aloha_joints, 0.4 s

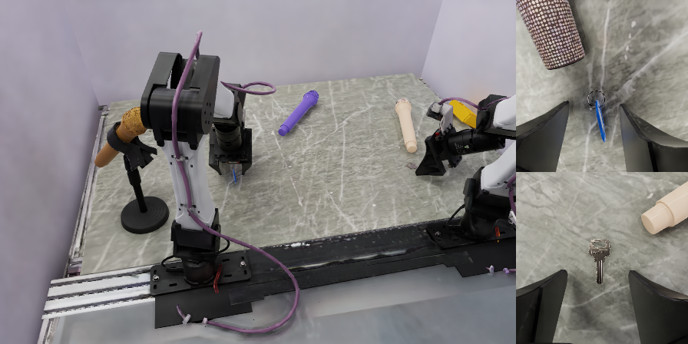R joints -27 65 19 -19 -48 -55, 222 -301 26, 60 52 -61, 64 -77 -3, 67. L joints -21 90 46 -19 -5 -9, 302 201 21, 46 -8 -89, -18 -98 0, 55. Camera -489 273 687, 75 -13 -65, -18 -98 -1
[-0.360, 1.573, 0.800, -0.329, -0.089, -0.158, 0.63, -0.479, 1.135, 0.338, -0.336, -0.830, -0.959, 0.77]

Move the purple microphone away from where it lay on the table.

[-0.349, 1.439, 1.009, -0.617, -0.100, -0.204, 0.63, -0.390, 0.942, 0.463, -0.482, -0.752, -0.758, 0.78]
